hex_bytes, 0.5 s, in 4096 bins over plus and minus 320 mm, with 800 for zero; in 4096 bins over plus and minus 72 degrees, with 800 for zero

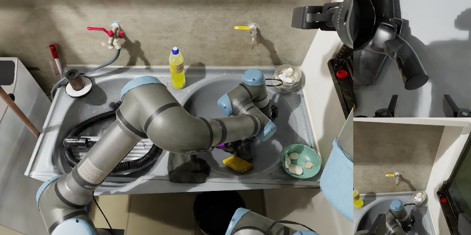R 237 267 356, 23 57 79, 97 -11 -20, 87. L 341 1035 625, 32 94 -13, 85 -23 47, 59. Camera 996, -4 83 56, 100 5 0

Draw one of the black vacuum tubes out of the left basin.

80080080080080080000B8008047FF800800800515
